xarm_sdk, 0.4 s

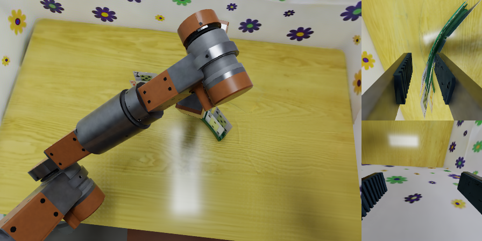R 381 -362 429, 29 1 -96, 96 1 29, 88. L 519 8 159, 22 -12 -97, -92 30 -25, 26. Camera 282 67 664, 29 -1 -96, -1 -100 1
right.set_servo_cartesian([381.4, -362.5, 428.8, 163.1, -0.6, 90.8])
right.set_gripper_position(850)
left.set_servo_cartesian([519.3, 7.8, 159.2, -165.5, -2.7, -108.5])
left.set_gripper_position(251)

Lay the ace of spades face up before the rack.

right.set_servo_cartesian([381.4, -362.5, 428.8, 163.1, -0.5, 90.9])
left.set_servo_cartesian([511.7, 4.4, 145.6, -177.2, 0.9, -127.3])
left.set_gripper_position(240)
